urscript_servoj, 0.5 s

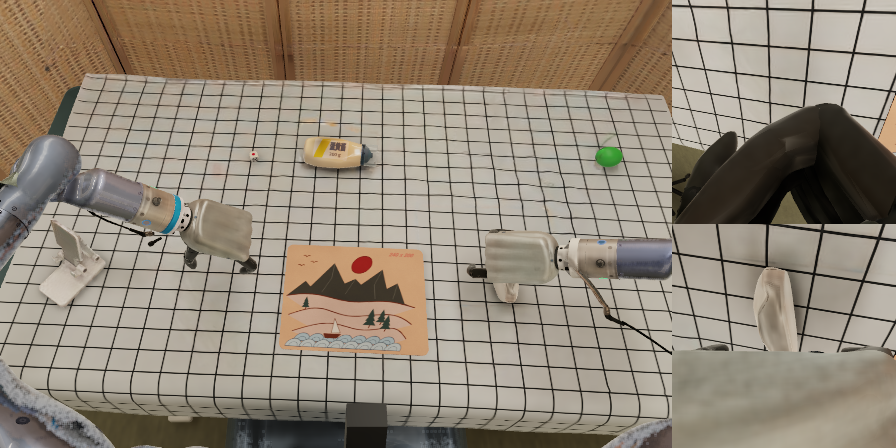R joints 50 -76 -14 -48 -133 72 -8, 393 -252 78, 25 -14 -96, -7 98 -17, 91, tips -20 78 134, -30 154 141, -36 80 97, -44 81 71, -62 81 66. L joints -34 -84 -71 -62 -119 70 278, 352 233 111, -17 25 -95, 1 -97 -26, 70, tips 3 84 133, 18 140 147, 22 76 85, 36 79 70, 53 80 66. Camera -5 27 871, 51 2 -86, 4 -100 0
servoj([0.8715, -1.3349, -0.2465, -0.8404, -2.3207, 1.2616, -0.1467]) # right
rq_move(31) # right
set_thumb([-0.020, 0.078, 0.134]) # right
set_index([-0.030, 0.154, 0.141]) # right
set_middle([-0.036, 0.080, 0.097]) # right
set_ring([-0.044, 0.081, 0.071]) # right
set_little([-0.062, 0.081, 0.066]) # right
servoj([-0.5872, -1.4652, -1.2337, -1.0907, -2.0741, 1.2152, 4.8589]) # left
rq_move(82) # left
set_thumb([0.003, 0.084, 0.133]) # left
set_index([0.018, 0.140, 0.147]) # left
set_middle([0.022, 0.076, 0.085]) # left
set_ring([0.036, 0.079, 0.070]) # left
set_little([0.053, 0.080, 0.066]) # left

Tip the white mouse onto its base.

servoj([0.8516, -1.4553, -0.2348, -0.7878, -2.3047, 1.2071, -0.1874]) # right
rq_move(37) # right
set_index([-0.030, 0.154, 0.140]) # right
rq_move(66) # left
set_thumb([0.003, 0.084, 0.132]) # left
